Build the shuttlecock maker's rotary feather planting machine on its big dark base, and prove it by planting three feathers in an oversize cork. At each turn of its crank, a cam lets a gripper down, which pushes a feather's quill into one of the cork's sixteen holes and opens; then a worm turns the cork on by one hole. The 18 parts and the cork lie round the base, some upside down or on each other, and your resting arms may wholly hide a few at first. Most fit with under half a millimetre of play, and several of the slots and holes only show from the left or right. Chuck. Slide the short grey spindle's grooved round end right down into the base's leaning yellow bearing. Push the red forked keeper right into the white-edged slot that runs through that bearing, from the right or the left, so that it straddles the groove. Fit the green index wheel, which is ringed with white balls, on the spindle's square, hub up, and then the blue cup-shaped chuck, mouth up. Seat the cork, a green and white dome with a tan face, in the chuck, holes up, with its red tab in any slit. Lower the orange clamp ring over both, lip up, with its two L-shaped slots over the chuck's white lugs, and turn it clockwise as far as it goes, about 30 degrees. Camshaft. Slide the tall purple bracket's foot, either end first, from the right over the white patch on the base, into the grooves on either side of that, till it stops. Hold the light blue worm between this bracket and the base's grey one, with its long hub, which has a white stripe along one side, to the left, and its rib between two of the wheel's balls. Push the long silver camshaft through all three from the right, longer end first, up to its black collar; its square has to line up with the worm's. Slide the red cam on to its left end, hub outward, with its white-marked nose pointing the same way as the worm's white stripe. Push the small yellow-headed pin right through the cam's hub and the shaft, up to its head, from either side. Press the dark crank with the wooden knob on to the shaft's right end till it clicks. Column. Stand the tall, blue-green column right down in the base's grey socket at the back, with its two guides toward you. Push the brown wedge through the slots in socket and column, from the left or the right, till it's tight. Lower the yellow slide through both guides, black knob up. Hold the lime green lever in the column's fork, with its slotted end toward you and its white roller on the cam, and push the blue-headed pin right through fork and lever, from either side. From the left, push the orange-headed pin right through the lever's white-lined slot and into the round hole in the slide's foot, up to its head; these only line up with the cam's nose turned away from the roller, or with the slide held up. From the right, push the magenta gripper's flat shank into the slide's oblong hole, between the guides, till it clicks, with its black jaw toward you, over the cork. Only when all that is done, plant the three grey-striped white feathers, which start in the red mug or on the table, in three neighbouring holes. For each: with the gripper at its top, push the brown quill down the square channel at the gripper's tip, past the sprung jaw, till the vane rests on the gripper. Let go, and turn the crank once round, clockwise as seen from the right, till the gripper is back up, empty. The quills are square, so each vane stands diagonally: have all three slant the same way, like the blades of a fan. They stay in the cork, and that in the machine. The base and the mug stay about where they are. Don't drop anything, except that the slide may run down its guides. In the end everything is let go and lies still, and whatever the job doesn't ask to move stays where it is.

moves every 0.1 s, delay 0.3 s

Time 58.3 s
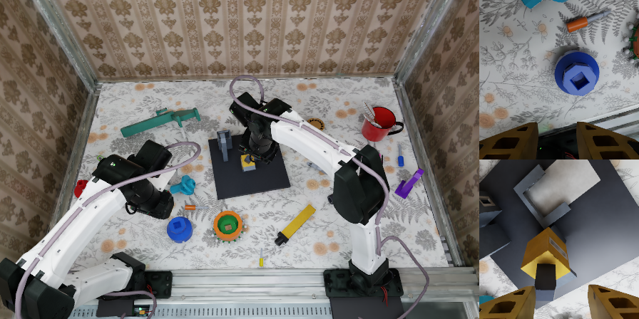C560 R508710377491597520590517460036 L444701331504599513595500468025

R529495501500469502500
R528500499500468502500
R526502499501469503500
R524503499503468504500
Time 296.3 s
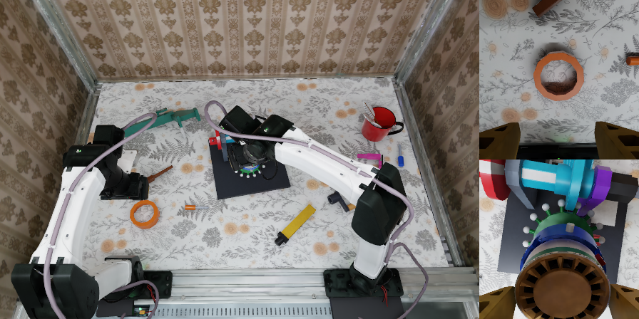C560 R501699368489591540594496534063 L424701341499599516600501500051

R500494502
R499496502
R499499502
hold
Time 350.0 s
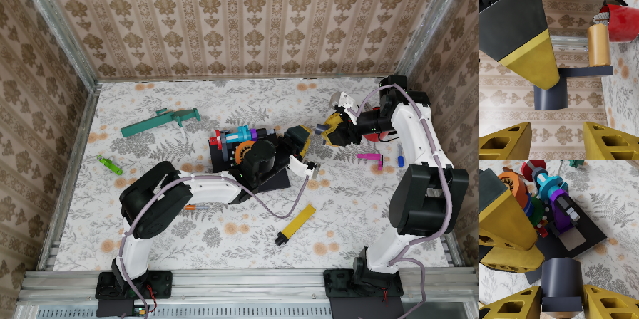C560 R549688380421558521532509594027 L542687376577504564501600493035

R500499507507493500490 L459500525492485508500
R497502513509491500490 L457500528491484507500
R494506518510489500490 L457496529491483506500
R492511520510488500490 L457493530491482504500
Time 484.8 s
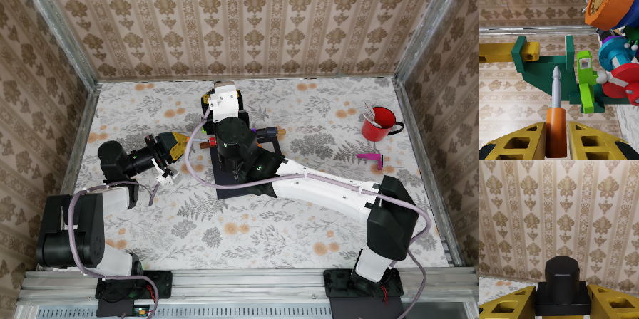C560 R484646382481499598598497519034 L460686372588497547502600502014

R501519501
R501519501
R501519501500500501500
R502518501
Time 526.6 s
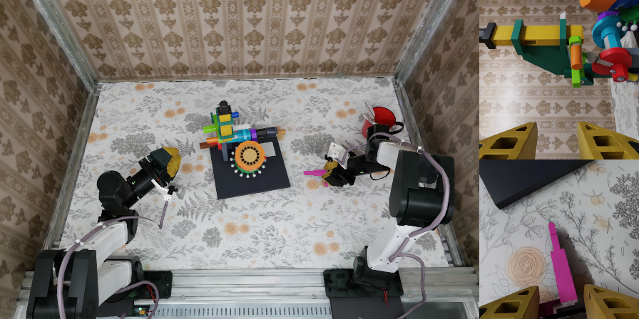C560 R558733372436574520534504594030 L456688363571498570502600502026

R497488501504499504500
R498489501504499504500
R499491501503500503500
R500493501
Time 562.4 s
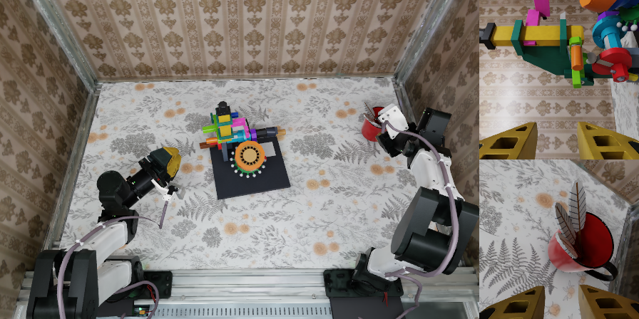C560 R599704392488566575581462546022 L456688363571497570501600502026

R493498507510470494500
R494499508512470494500
R496502511511474495500
R497506512509478497500
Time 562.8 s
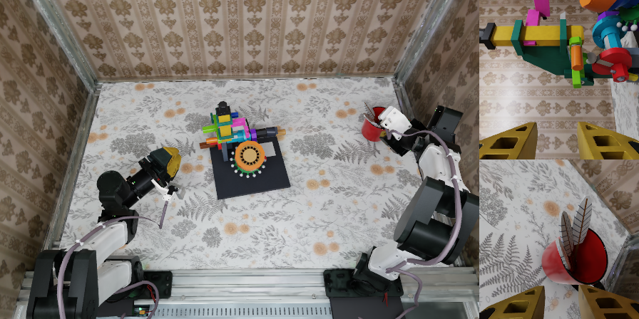C560 R600703393476562575563452561022 L456688363571497570501600502026

R496506511507483499500
R495506510505487501500
R495504509504491502500
R496504510503494503500
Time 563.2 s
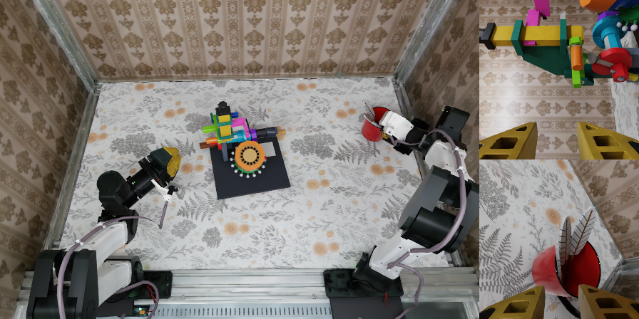C560 R601705395467559574547442567022 L456688363571497570501600502026

R496505510501495504500
R495508510500495505500
R495509509500496505500
R495506508500496505500
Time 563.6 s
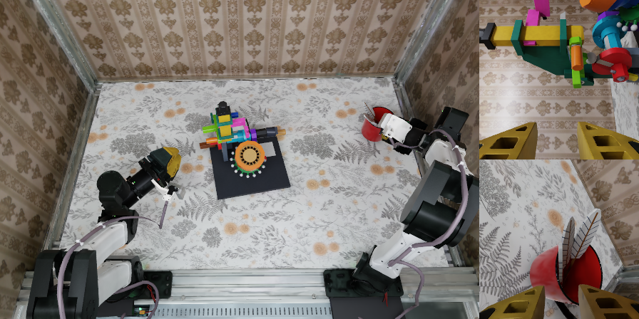C560 R601707396464558574543440568022 L456688363571497570501600502026

R495503507501496504500
R494503505500496505500
R494503505500496505500
R494503505500496505500
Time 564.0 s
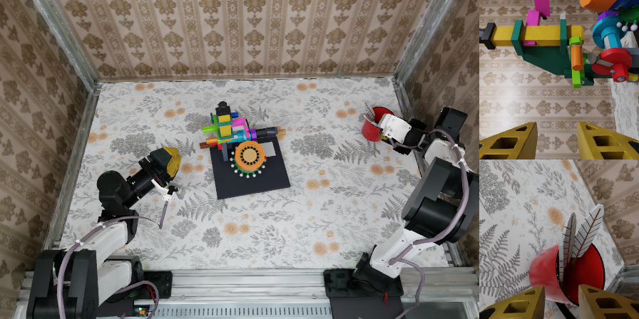C560 R602709397464558573543441568022 L456688363571497570501600502026

R494503505500496505500
R494502504500497504500
R495499502500497503500
R496497501
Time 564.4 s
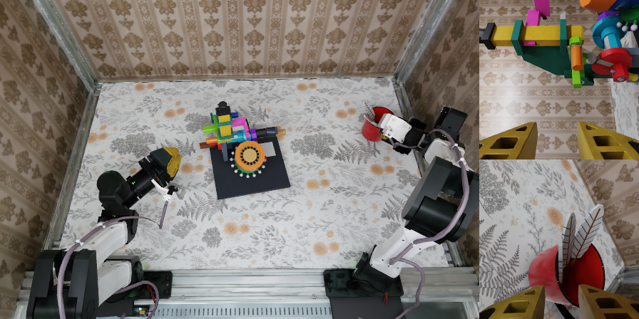C560 R602709398463558573543441568022 L456688363571497570501600502026

R497499501
R497502498
R497504497
R498504497
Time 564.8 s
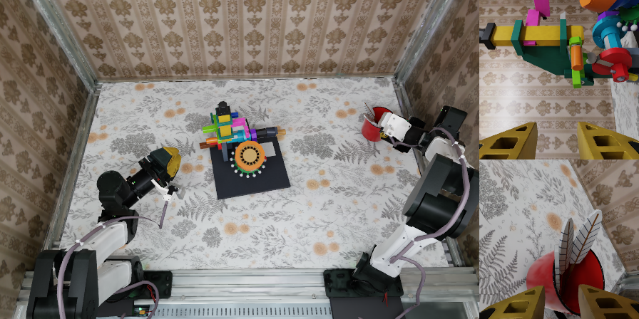C560 R601709399460556573543441568022 L456688363571497570501600502026

R499503497
R500503498
R500502499
hold
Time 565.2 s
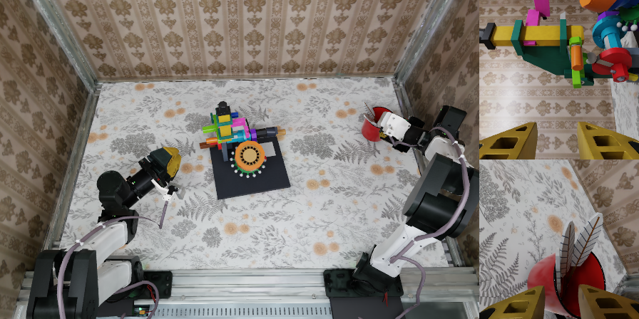C560 R600709399459556572543442569022 L456688363571497570501600502026

hold
hold
R500503503
R499505506501500499500
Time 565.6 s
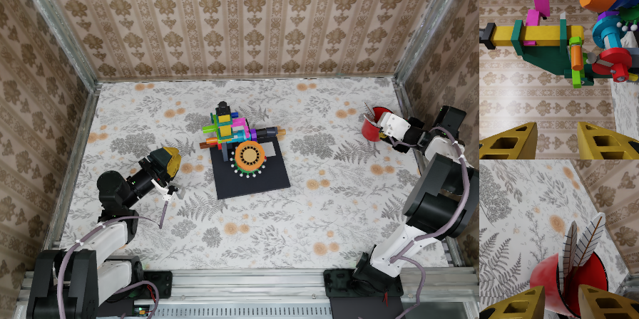C560 R600709399459556572543443569022 L456688363571497570501600502026

R498505507
R500503509
R501502511503502498500
R501503513503502498500
R501504514502503498500
R501505514502503498500
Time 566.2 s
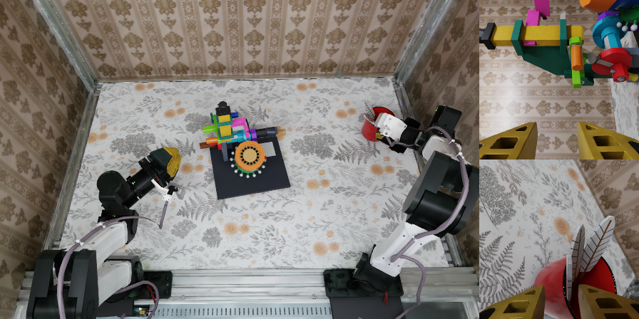C560 R598711399457557571542444571022 L456688363571497570501600502026

R504503512502504498500
R505501511502504498500
R505501511502504497500
R505502512502504497500
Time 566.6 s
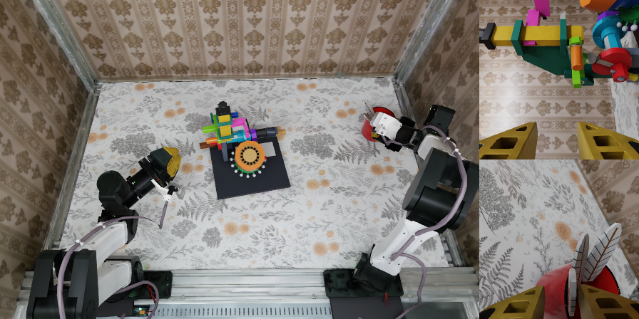C560 R596713402456556570542444571022 L456688363571497570501600502026

R504503512502503498500
R504503512502503498500
R504501511502503498500
R505498510502503497500
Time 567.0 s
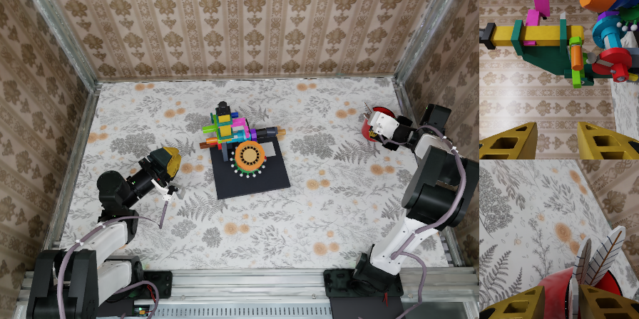C560 R595715403456556570542444571022 L456688363571497570501600502026

R506497508502503498500
R507496507502504498500
R507496507502504498500
R508496507502504498500
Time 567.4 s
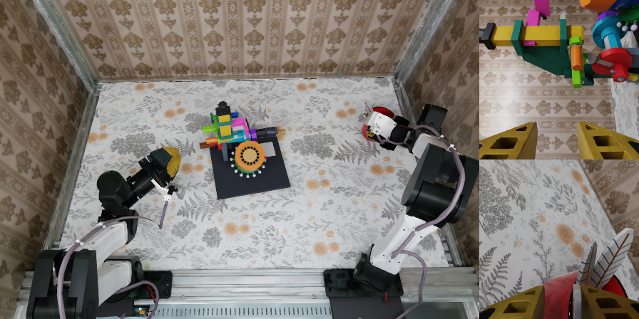C560 R594716404456556570542444572022 L456688363571497570501600502026

R506496506502503498500
R505497505502502498500
R503498503
R502498502
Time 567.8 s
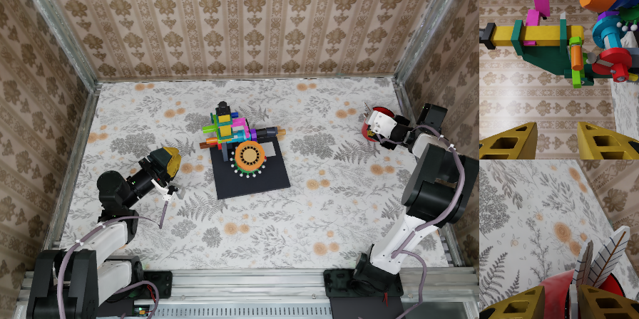C560 R595716405458556571543443571022 L456688363571497570501600502026

hold
hold
hold
hold
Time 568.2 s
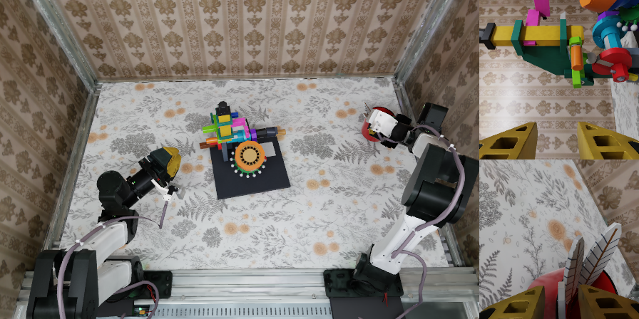C560 R596715406460556572543442569022 L456688363571497570501600502026

hold
R499501499500500500477
R499501499500500500477
R499501499500500500492
hold
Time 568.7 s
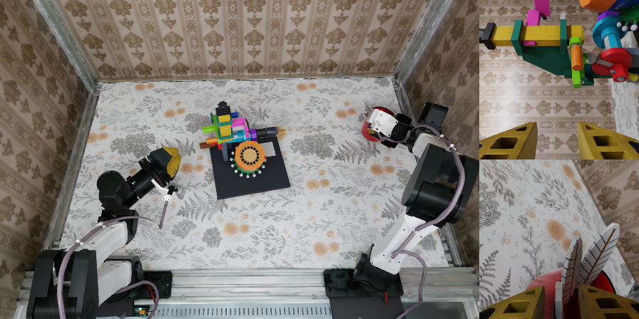C560 R596715407460556572543442569015 L456688363571497570501600502026

hold
hold
hold
hold
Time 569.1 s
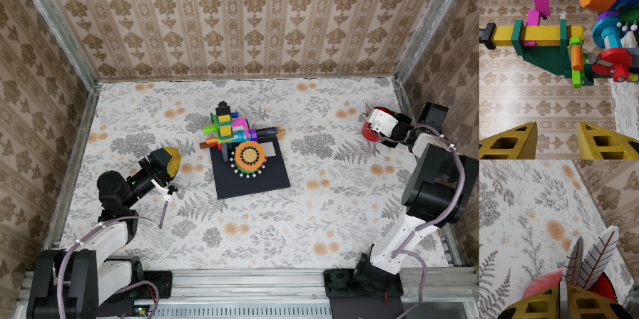C560 R596715407460556573543441569002 L456688363571497570501600502026

R499501499
R499501499
R499502498
R499501498
R500501498
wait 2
R496493496498500501498 L505502502496505502500
R493486493497500502498 L511504505491510504500
R491478491497500502498 L520495511490515507500
R490471489497500502498 L527488514489519509500
R489463489497500502498 L531482515490521509500
R488458489497500501498 L534481513491523509500
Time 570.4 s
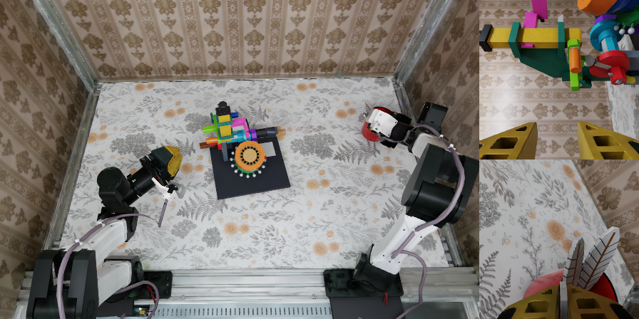C560 R596715406460556572543442569002 L457687364574501568500600499026

R488450488497501501498 L533479512492521507500
R487443487498502501498 L531475511493520506500
R485441488498502502498 L521487504494514504500
R482442490497502503498 L513500498494510503500
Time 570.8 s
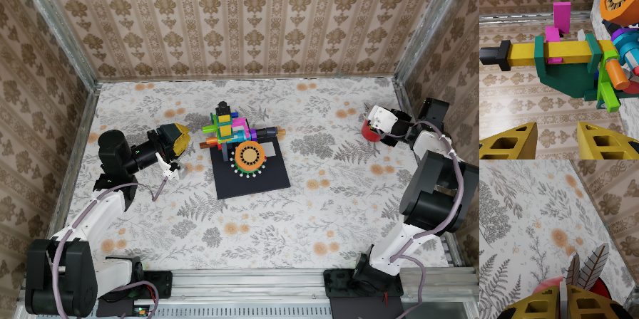C560 R592708403459558570544445571002 L464675372584508554492600498026

R482449492496502503498 L507513494493506502500
R478453492496503504498 L506513495494505501500
R476454491496503505498 L505509496495505501500
R474454491496503505498 L505508497496504501500
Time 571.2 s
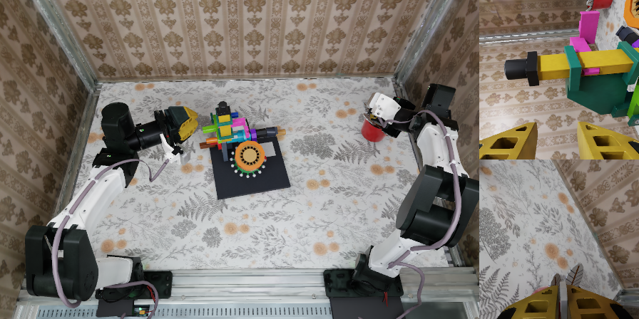C560 R588692402459558570545446571002 L469668375589512545488599499026

R473451491497503505498 L505506498497503501500
R471452491497503505498 L503501498
R471454489497503505498 L502497499
R469456488497503506498 L500496501
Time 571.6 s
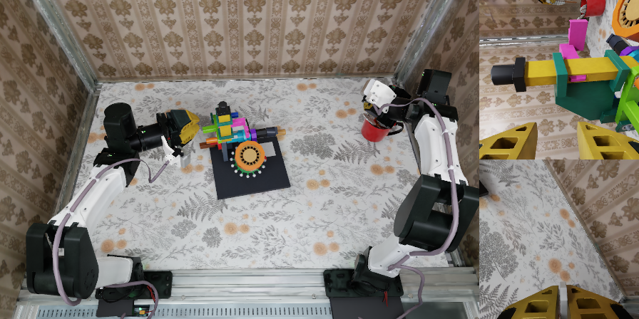C560 R580682401456559568548451573002 L470671374590515542487599494026

R469457487496503506498 L500497501
R469458487497503506498
R467458486497503506498
R466460485496504506498
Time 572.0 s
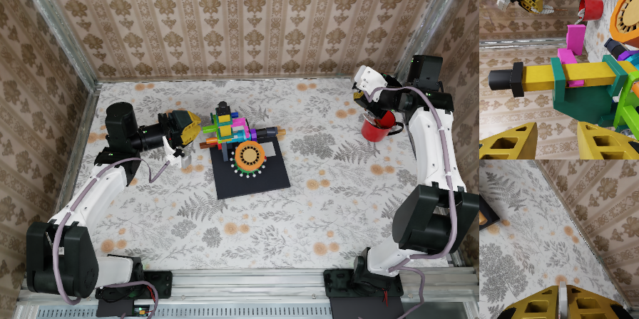C560 R569672400453559566550456575002 L471671374590515541486599494026

R467462485496504506498
R468462484497504507498
R468465484496504507498
R469467484496504507498
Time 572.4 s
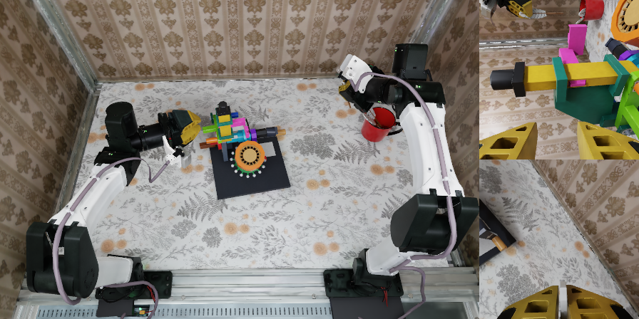C560 R557663398450559563552463577002 L471670374590515541486599494026

R467466483497504508498
R467468484497504508498
R468471484496504508498
R467469484497504508498
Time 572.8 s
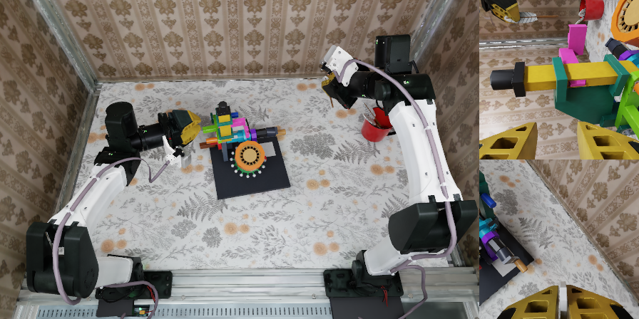C560 R544656395446558560555470578002 L471670374590515541486599494026

R467470485497504508498
R467473486496504508498
R466475488496504509498
R466478490496504509498
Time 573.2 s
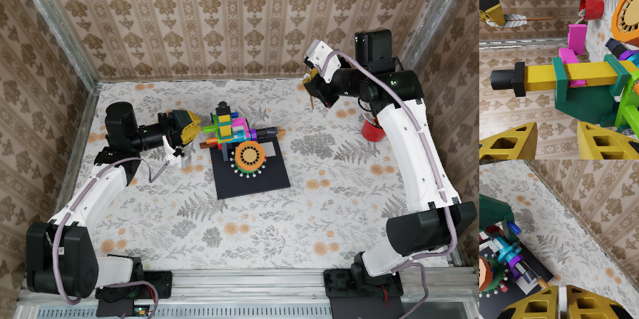C560 R531649390441557558557478579002 L471670374590515541486599494026

R465482491495504509498
R464484492496503509498
R463483491497502508498
R464483492498502508498
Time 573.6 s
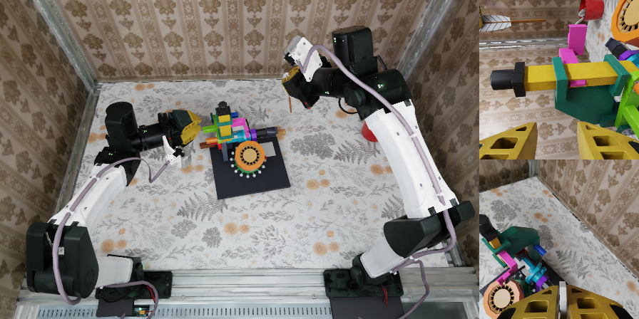C560 R518643385436554555558487581002 L471670374590515541486599494026

R475482498500503507498
R480486499501503507498
R483487501503502506498
R481489500504501506498
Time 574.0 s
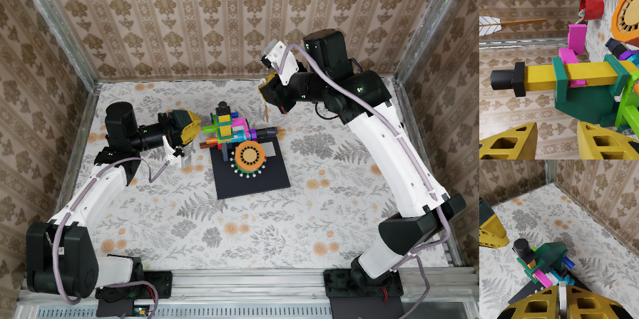C560 R505643379431554549556497582002 L471670374590515541486599494026

R481492499504500505498
R489498502503501504498
R496499505504502503498
R500498506504502502498
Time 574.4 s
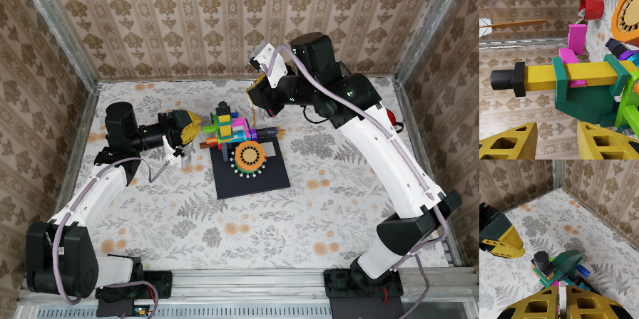C560 R498642376429552547556501583002 L471670374590515541486599494026

R502494504505501502498
R502489503507501503498
R503490502506501503498
R504488501506501503498
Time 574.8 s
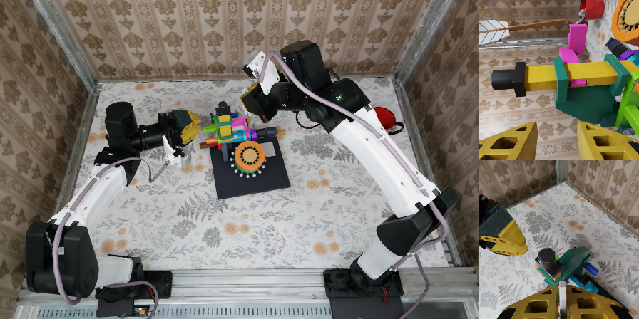C560 R496647377429554545556504583002 L471670374590515541486599495026

R504481500508501503498
R504478500508501504498
R504477500508501504498
R504477500508501504498
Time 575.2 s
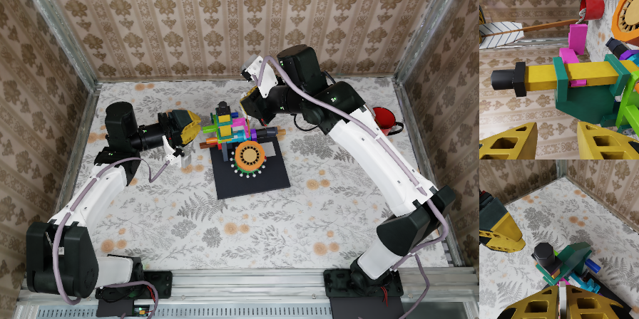C560 R496651377430556544556505583002 L471670374590515541486599495026

R504478500508501503498
R504478500508501503498
R504479500507501503498
R502485501505500502498
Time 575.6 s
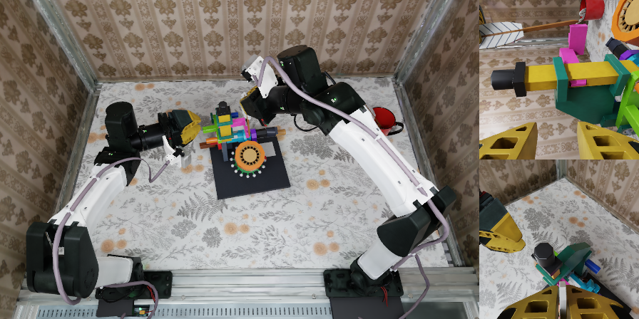C560 R496651377430555545556504583002 L471670374590515541486599495026

R501493501
R500498502
hold
hold
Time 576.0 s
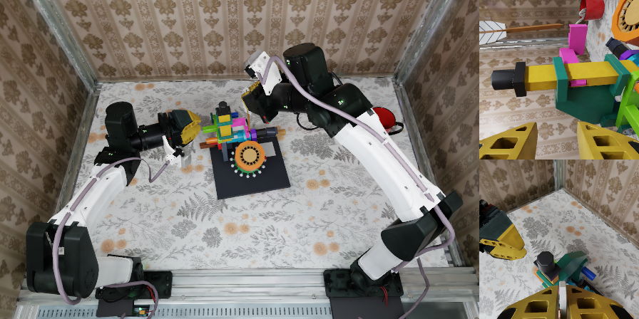C560 R496646377428550548557502582002 L471670374590515541486599495026

hold
hold
R500502501
R500504501
R499505500
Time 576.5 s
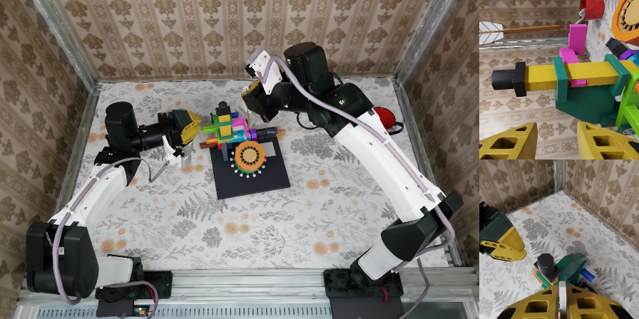C560 R496645377428550549556501583002 L471670374590515541486599495026

R499505500
R499505500
R500505501
R499505500
R499505500
R499504500
R500504500
R500503500
R500502499
R500502499
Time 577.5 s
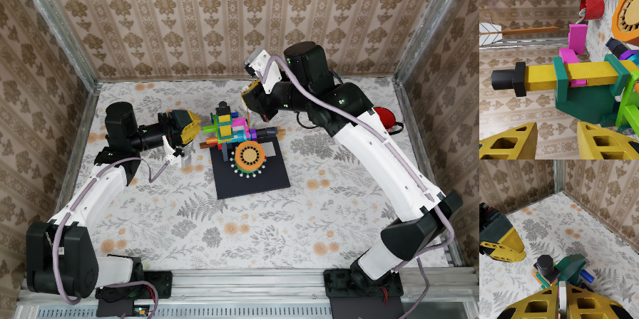C560 R496645377428550549556500583002 L471670374590515541486599495026

R500501497502499502498
R500501495505497504498
R501500496505498504498
R502490495506498505498
R502480496507499506498
R503480496507499506498
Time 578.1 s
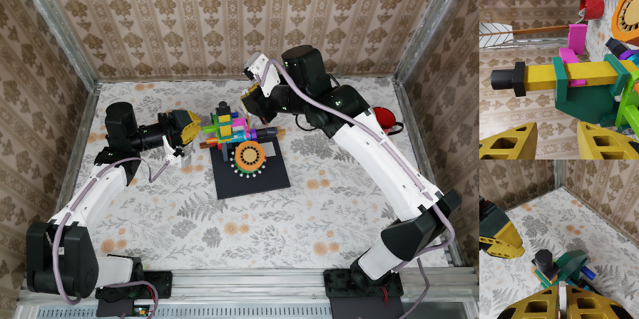C560 R496649377429552547556501583002 L471670374590515541486599494026

R503483496506499506498
R503487496505499505498
R502488496504499505498
R502487495504499504498
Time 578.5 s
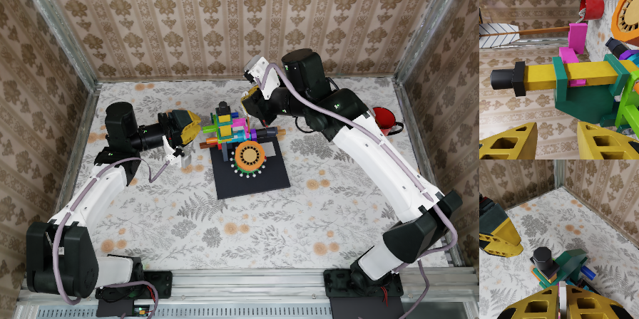C560 R496650377428550548556500583002 L471670374590515541486599494026

R502487495504499505498
R502488495504499505498
R502487495504499504498
R502486496504499504498
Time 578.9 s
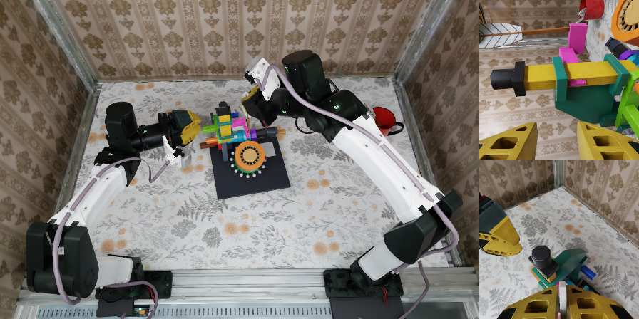C560 R496651377428550548556500583002 L471670374590515541486599494026

R502485496505499505498
R502485496505499505498
R502485496505499504498
R502485496504499504498
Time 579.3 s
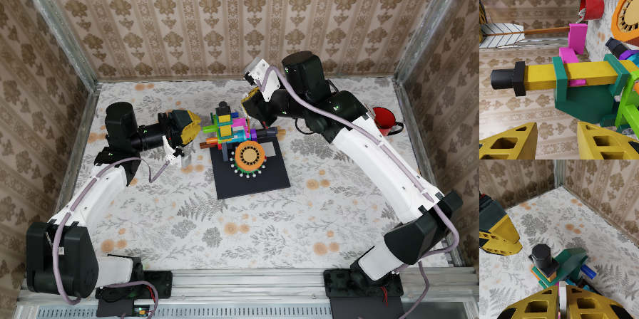C560 R496651377428550548556500583002 L471670374590515541486599494026

R501489497503499503498
R500495499
hold
R500504501
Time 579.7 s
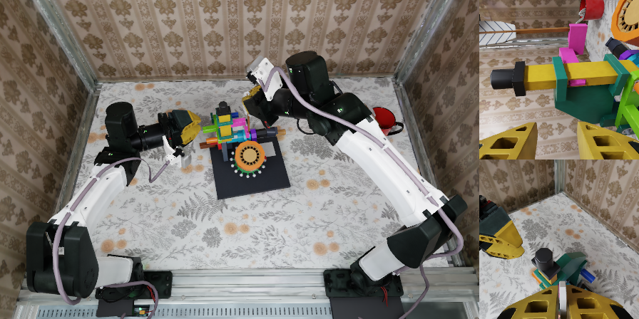C560 R497648376426546549555499583002 L471670374590515541486599494026

R500504501
R500504501
R500504500
R499504500
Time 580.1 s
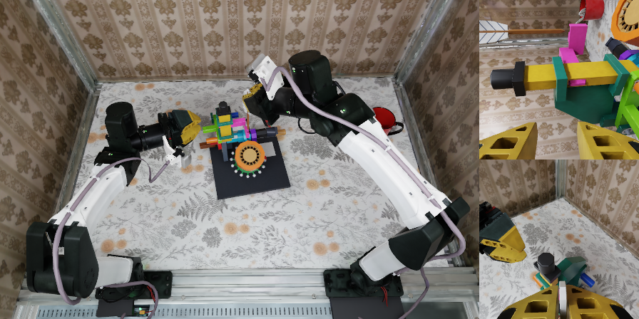C560 R497646376425545550555499584002 L471670374590515541486599494026

R499503500
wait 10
R500502501
R500503501
R500504501
R500504501
R500504501
R500502501
